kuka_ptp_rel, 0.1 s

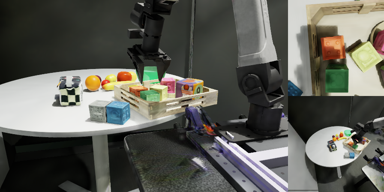R joints 25 106 76 -41 4 12, 344 154 109, 33 7 -94, 20 -98 0, 68. Camera -369 356 278, 93 -23 -29, -24 -97 0

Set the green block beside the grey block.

PTP_REL {A1 -0.12, A2 0.82, A3 -0.08, A4 0.81, A5 -0.01, A6 -0.03}
GRIP(69.0)
